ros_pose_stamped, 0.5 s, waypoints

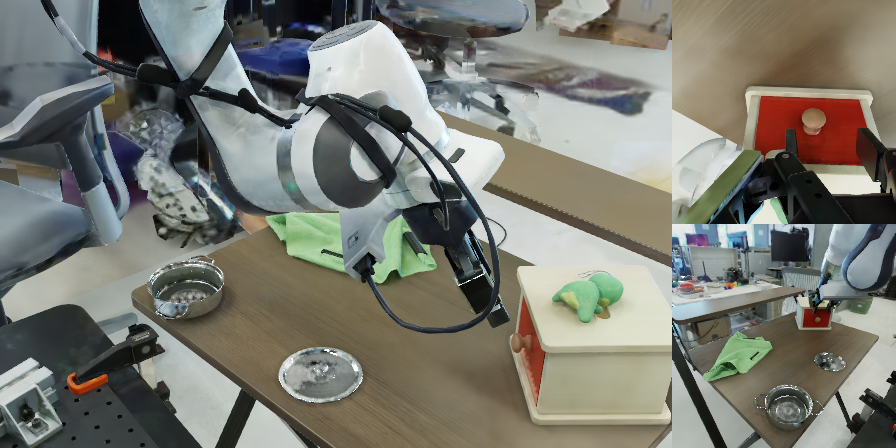R 663 -70 109, 39 -27 -88, 53 85 -3, 49. Camera 97 -582 649, 49 71 -51, 82 -57 0
pose: {position: {x: 0.6630, y: -0.0702, z: 0.1086}, orientation: {x: 0.264, y: 0.933, z: -0.082, w: 0.231}}
gripper: {position: 0.0489}

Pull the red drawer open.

pose: {position: {x: 0.6560, y: -0.0703, z: 0.1023}, orientation: {x: 0.277, y: 0.926, z: -0.075, w: 0.247}}
gripper: {position: 0.0482}
